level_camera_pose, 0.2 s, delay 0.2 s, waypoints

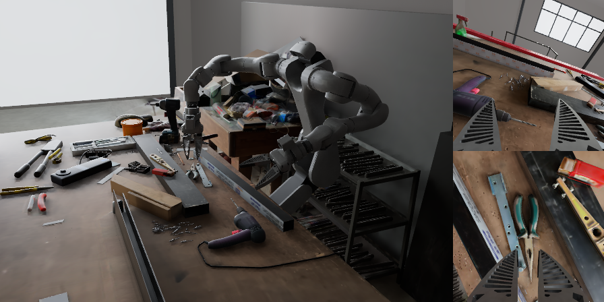R -162 752 1984, 0 99 -12, -100 1 5, 39. L 88 670 1554, -88 37 -30, -42 -32 85, 119. Camera 822, 0 34 94, 100 0 0
R459688746500599488400501505039 L522667639412537470458468585119

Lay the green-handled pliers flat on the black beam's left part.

R458688741500599488400500504041
